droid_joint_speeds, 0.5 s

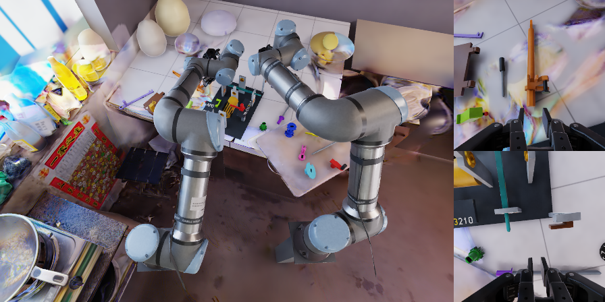R joints -73 -123 -74 -73 90 -40, 715 -231 153, 1 -1 -100, 84 -55 1, 15. L joints -105 -144 -53 -69 121 -56, 809 103 85, 19 48 -86, 70 -68 -23, 30. Camera -122 18 1068, 47 0 -89, -4 -100 -2

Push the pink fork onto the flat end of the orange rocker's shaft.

[0.00, 0.00, 0.00, 0.00, 0.00, 0.00, 0.82, 0.03, -0.04, -0.05, 0.11, -0.01, 0.04, 0.55]
